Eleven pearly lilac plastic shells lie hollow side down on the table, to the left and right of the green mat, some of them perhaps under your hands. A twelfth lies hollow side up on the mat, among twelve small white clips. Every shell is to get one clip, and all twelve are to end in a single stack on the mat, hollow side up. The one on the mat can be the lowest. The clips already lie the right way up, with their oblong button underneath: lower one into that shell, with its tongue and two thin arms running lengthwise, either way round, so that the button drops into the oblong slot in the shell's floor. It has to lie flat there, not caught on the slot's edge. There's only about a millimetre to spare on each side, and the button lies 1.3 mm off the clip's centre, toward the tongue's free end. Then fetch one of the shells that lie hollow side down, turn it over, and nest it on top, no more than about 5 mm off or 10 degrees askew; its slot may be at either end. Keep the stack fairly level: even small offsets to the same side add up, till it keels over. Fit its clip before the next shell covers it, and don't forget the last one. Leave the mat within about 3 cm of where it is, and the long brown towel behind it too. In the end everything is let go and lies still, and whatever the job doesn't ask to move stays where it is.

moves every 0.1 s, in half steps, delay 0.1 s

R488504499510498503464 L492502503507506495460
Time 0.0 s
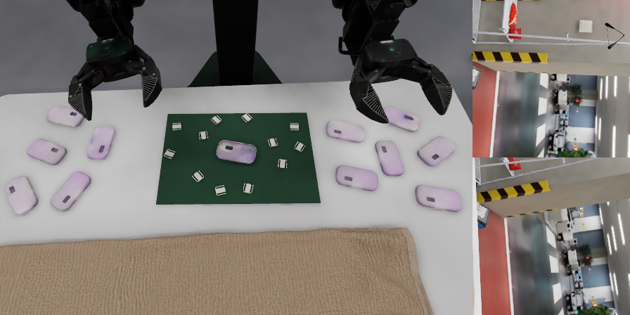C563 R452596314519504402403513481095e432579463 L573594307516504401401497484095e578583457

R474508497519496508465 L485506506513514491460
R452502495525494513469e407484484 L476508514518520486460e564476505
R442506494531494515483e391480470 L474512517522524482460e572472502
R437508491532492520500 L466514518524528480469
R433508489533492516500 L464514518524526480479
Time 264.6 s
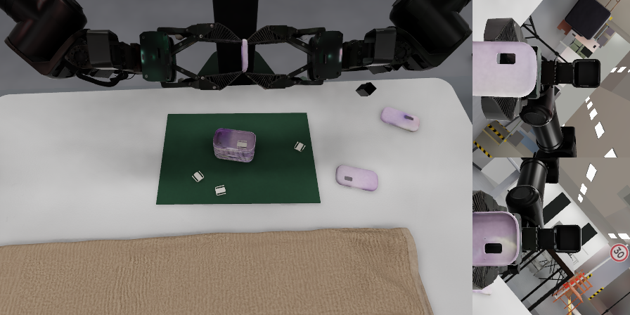C563 R505589345600500500500565424047e385541391 L503593349400500500500435576046e620548402

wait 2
L500502500500500500514
L500502500500500500514
L500502500500500500512
L500500498500500500506
hold
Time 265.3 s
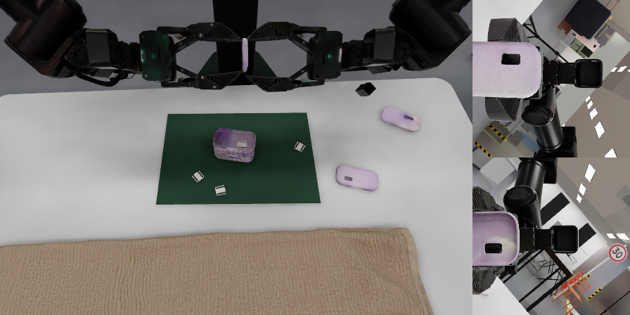C563 R506588345600499500500565424047e384541391 L503593349400500500500435576059e620547401

hold
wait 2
R494504499497496510490 L516500500495506493500
R486504499494494517490 L532502499490510485500
R479500492491494527490 L557504492482512476500
R473504491490492533490 L569502493479516472500
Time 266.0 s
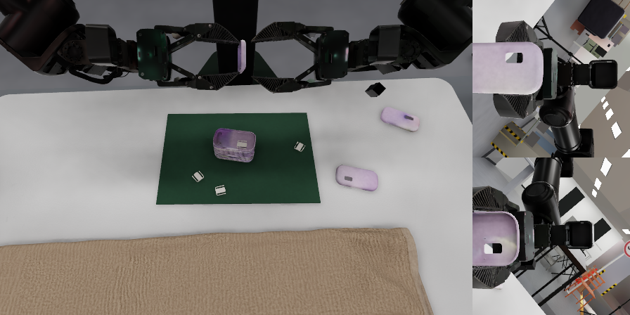C563 R503591346599512503495563422046e383537391 L509595350401510507500440580060e622544402

R473504485488490533490 L575504492481516472500
R476508481489492531490 L573504492481516474500
R486504484492494521490 L553504492486510480500
R488506485492494521490 L555506490486510480500
R486516484491492527490 L565512495484514478500
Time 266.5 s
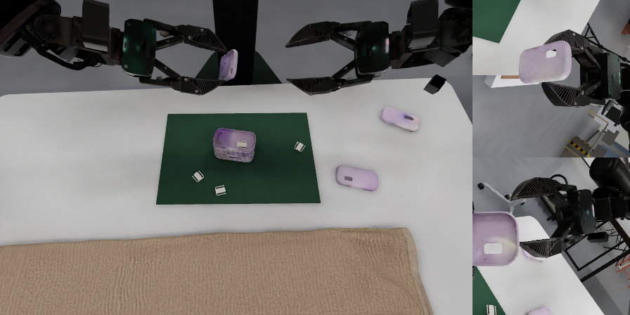C563 R497594343593537508486555418046e382530389 L525598350407533518500452587060e626535403

R490508485492494521490 L555508490486510482500
R492508483492494521490 L555510490486510480500
R490518483491492529490 L565516495484514476500
R496510483492492521490 L553510494488510483500
R498510484492492521490e517496476 L553512492488510483500
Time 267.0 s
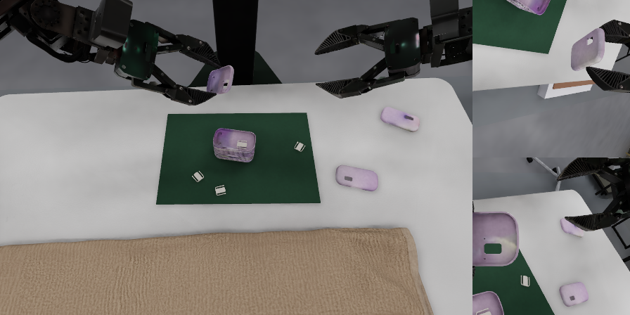C563 R494598339582556511480545413046e385526384 L539602349417551523502462593060e627531405

R490522483493494527490 L565518495484514476500
R498512482492494521490 L555512494486510480500
R496514481492494521490 L553514496488510481500
R492522481491492527490 L561522498486514478500
R496516485494494521490 L549516497488510483500
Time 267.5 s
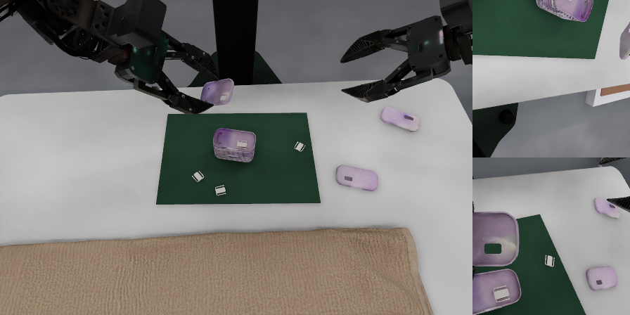C563 R491604336566574511476535409046e390524377 L555607349432569525507473596060e629528407

R498516484493494523490 L551516497488510483500
R494524483493494529490 L562522499484514476500
R499516486494492521490 L551518497488512483500
R498518486494492521490 L548518499488512483500e502504514
R492528483491494527490 L561526496484514476500
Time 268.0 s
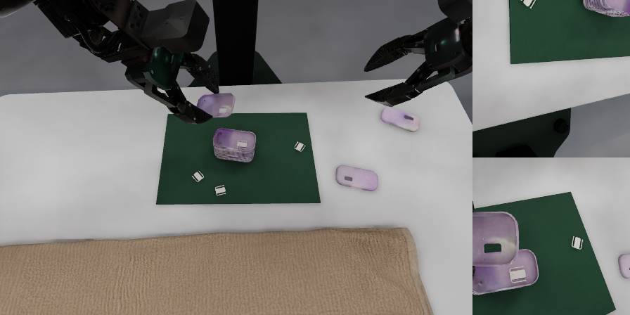C563 R490610333548587510475525406046e399521368 L568613348448582522514482597060e630527409

R501520488494494521490 L546518499488512483500
R499520490493494523490 L546520501490512483500
R496526485491492529490 L560528500486514478500
R501518492496492522490e549506473 L548524503490512483500
R499520492494494521490e551508475 L546526503490512483500
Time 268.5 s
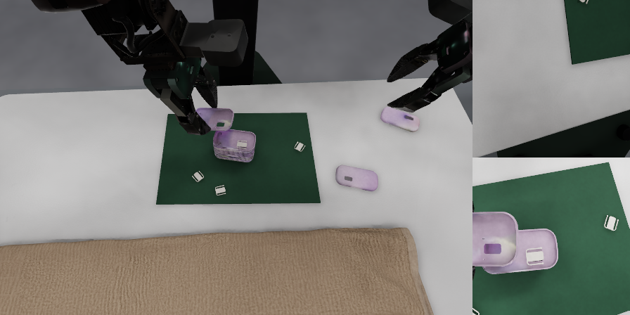C563 R489615330527596507478513403046e411520360 L582619347466592517522490597060e631526412

R499526490493494527490 L556534500484514478500
R504522498496494522490 L546528505488512483500
R501522494494494521490 L542530506490512483500
R496524496493494523490 L544532501488512481500
R504524500496494522490e566486481 L540532506492510483500
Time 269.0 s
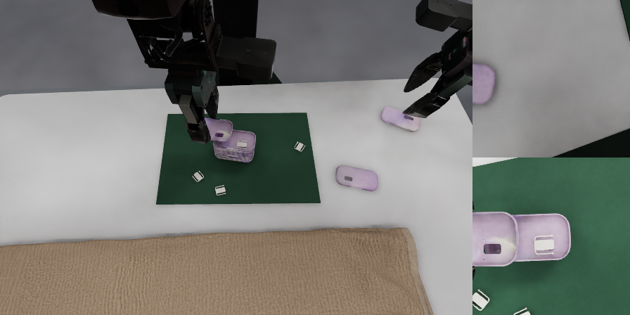C563 R488621328506600501481502402046e423520355 L595626346485599508532497595060e631526414

R502514500499498514490e543478489 L521518506495506489500
R495504493497498506490 L514518503495506491500
R496500496 L516522502495508491500
L513524505497506492500
Re508480497 L510520503497504494500
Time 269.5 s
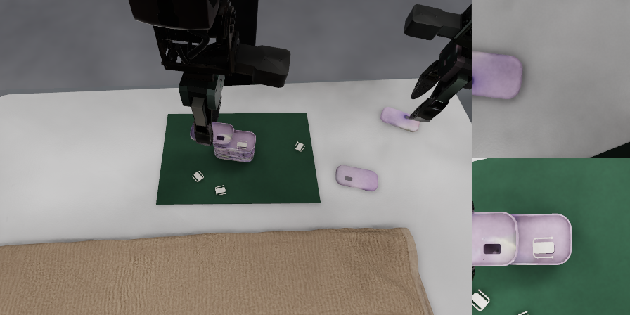C563 R488623328501600500482500402046e430518353 L600632346495600504537498593060e631526415

Re508476497 L506516503496504496500
R497498494 L506514503496504496500
L506514503496504496500
L506514503496504496500
L506512503496504496500
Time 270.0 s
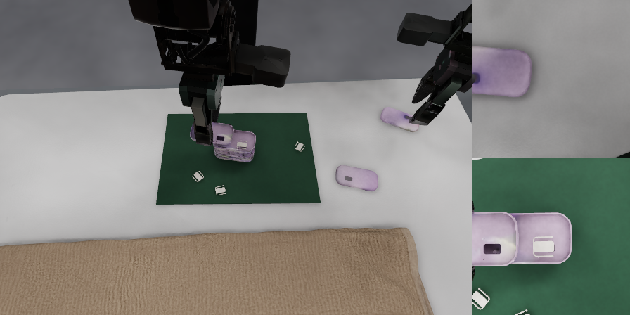C563 R488623328501600500483500402046e431516353 L603635346499600500540500592060e631527416

L502508504
Re506488499 L498504504
Re506488499
hold
hold
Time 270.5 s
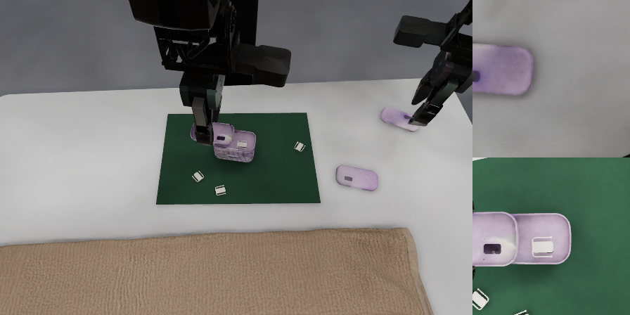C563 R488623328501600500483500402046e432514352 L603636346500600500541500591060e631527416

hold
hold
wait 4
R520502498
R537504494
R541506494
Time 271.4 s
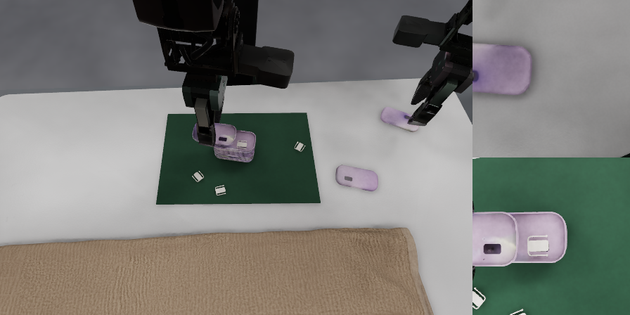C563 R492623327501600500483500402046e435515352 L603636346500600500541500591060e631527416

R533504495500502502490
R525504497
R522502498
R516502500
R516502500
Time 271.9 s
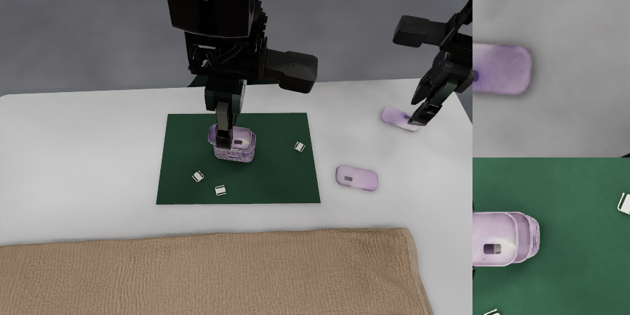C563 R498624326500600499482499402046e442516351 L603636346500600500541500591060e631527416

R512502499
R506506501
R502512500
R502510500
R500506500
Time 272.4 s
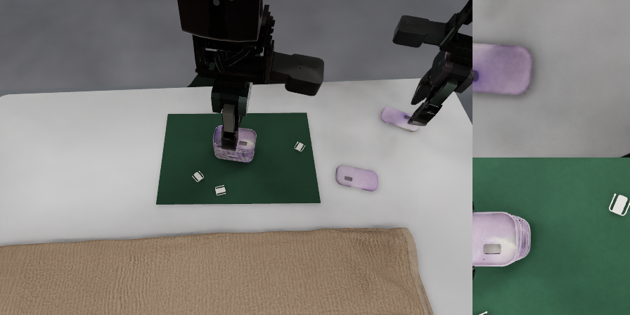C563 R499626326500600500482500402046e444517351 L603636346500600500541500591060e631527416

hold
hold
hold
R500500502498500500514
R500500500498500500514
R500500504502500498511
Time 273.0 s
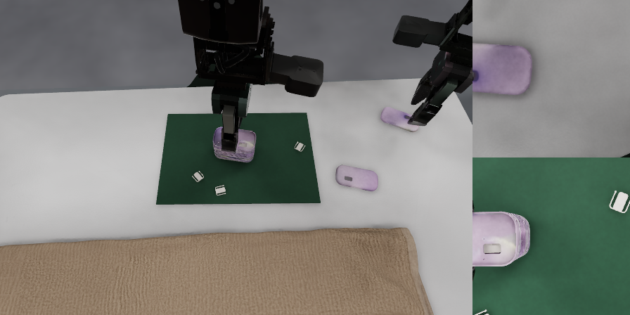C563 R499626326500600499482499402054e444517351 L603636346500600500541500591060e631527416

R500498500500500500505
hold
hold
hold
hold
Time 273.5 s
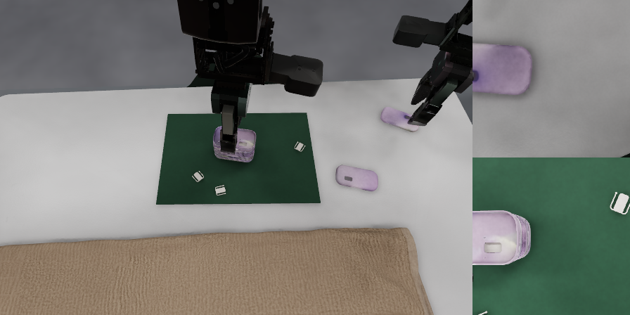C563 R499626326500600499482499402059e443517351 L603636346500600500541500591060e631527416

R500492500
R500482500
R500478498500508498500
R498480496498518498500
R495476489496530498470
R494474485498536496470
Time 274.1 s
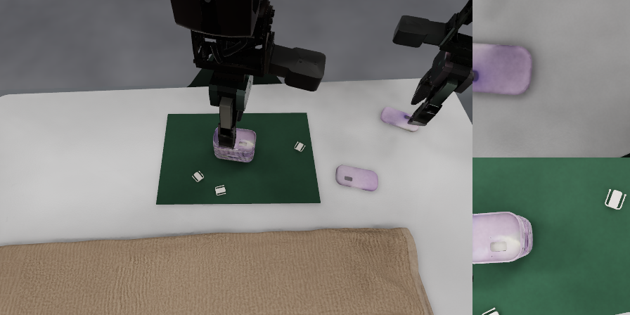C563 R499621326501600498471498404053e442516351 L603636346500600500541500591060e631527416

R491478471499538494476
R486486462496538496490e484488500
R482498460496540498500e486492501
R475504455494538499500
R476514457496538498500
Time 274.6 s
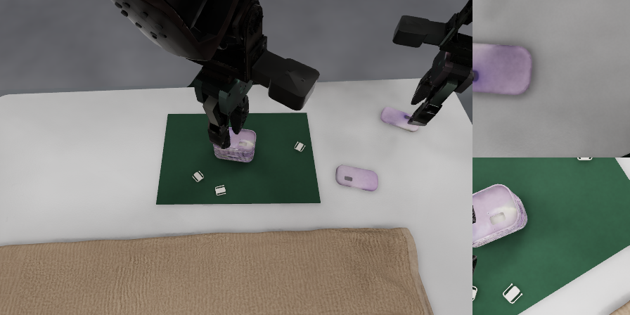C563 R497617318504600494441498420029e438517352 L603636346500600500541500591060e631527416

R480522464498538496500
R479528468498540498500
R479532472498540498500
R484536476498538498500
R484538478496538498500
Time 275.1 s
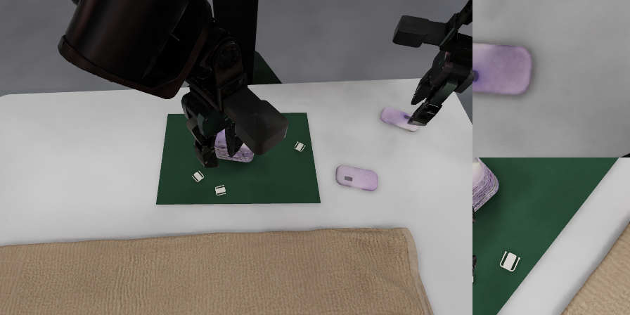C563 R494623310504599490417498444029e434522353 L603636346500600500541500591060e631527416

R488538485498536498500
R489534491500530498500
R493528493498524498500e487536509
R492516495498512498500e487526507
R500514502500510498500
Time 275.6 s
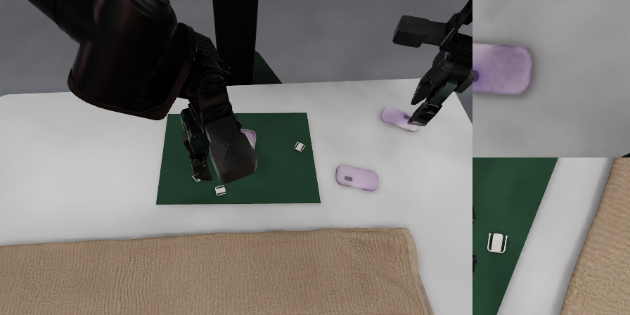C563 R491630307504599487406499465029e431529354 L603636346500600500541500591060e631527416

R500512498500512498500
R498518500500514498500
R496518498500514500500
R498518500500514498500
R498514500500510498500
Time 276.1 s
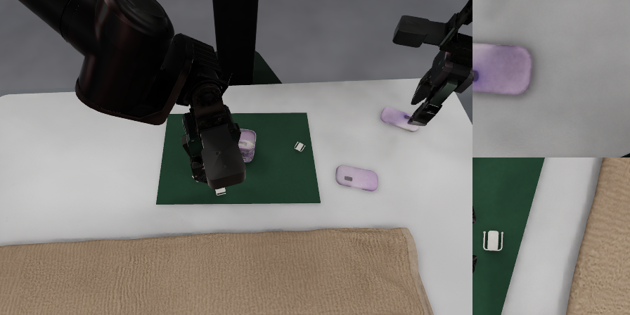C563 R491633306504599486403500476029e430532355 L603636346500600500541500591060e631527416

R496508502
hold
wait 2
R501508492 L502508498500502500500
R501514486 L504514496502504500500
R502516484 L504516496502506500500
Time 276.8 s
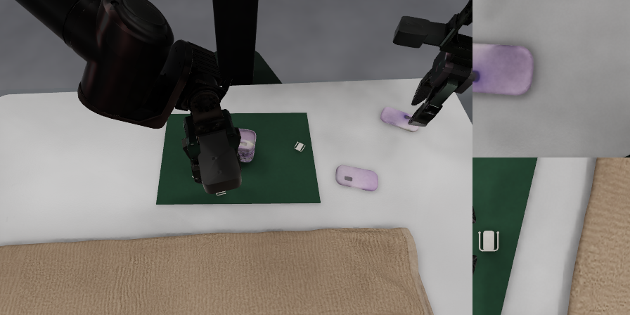C563 R492635305504599486403501478029e430533355 L603637346500600500542500591060e631527415

R499514488500502502500 L505514494
R497510492 L502510496
R496512498 L498510500
R496516500 L498514500
R498516500 L498514500
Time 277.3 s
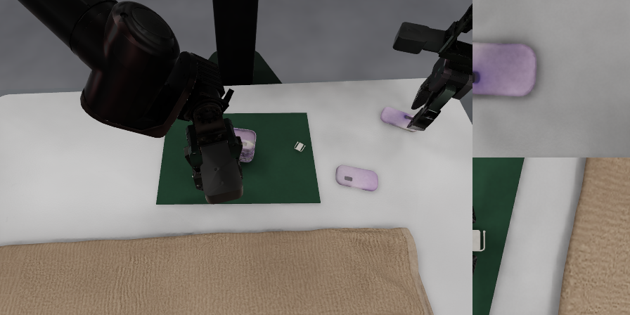C563 R492638303504599486402501478029e433534355 L604640345500600500543500590060e631529414

R498512500 L498510500
R498508500 L498508500
R496506500 L498506500
R496504498
R496502498500500502485 L498502500500502500479
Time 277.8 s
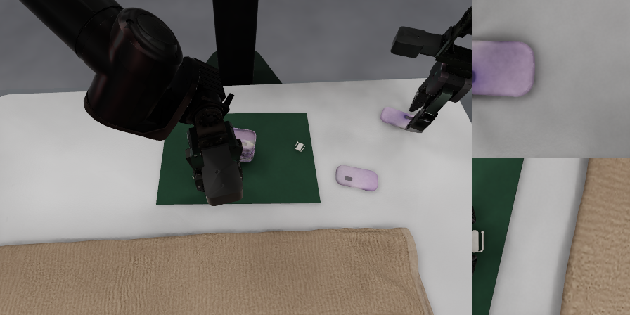C563 R492639303504599486402501479029e434535355 L604641345500600500543500590060e630529413

R498502500500500502485 L498500500500502500479
R498502502500500500488 L498500500500502500483
R498502500500500500495 L498500500500500500493
R498502500500500500495 L498500500500500500493
R498502500500500500495 L498500500500500500493
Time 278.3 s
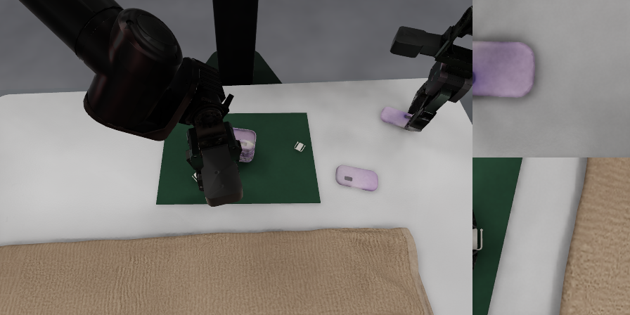C563 R492639303503599486402501479019e434535355 L604641345501600500544500590046e630529414

R500502500500500500505
hold
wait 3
R500474504500508500500 L502472500
R501448506500514500500 L502444500
R514430516498518498500 L503452490
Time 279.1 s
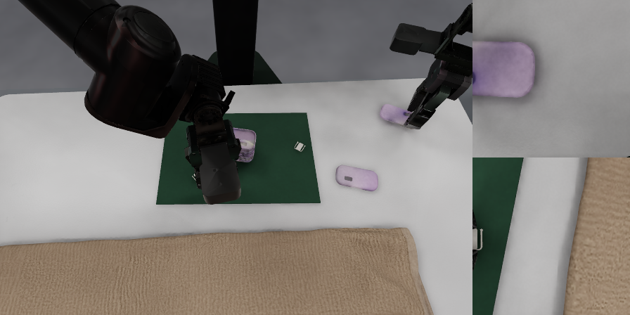C563 R491635304501599487401499484019e432535356 L604637347501600501544498590046e631528414

R524428525498520498500 L501480490
R526434535500518496500 L500496498
R532448544500518496500 L500496498
R534460554498518498500 L500496498
R538472560500516498500 L502496498
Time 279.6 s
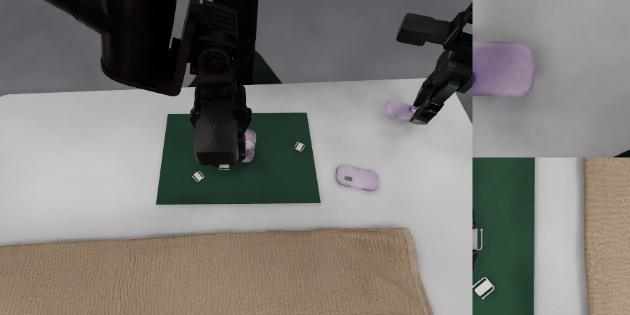C563 R496621313499599485400499503019e424533357 L604635346501600500544499590046e631527416

R528482543502510498500 L502498498
R521494532500508498500
R519504530500510498500
R519508532500508498500e504494496
R515504526500506498500e507484493
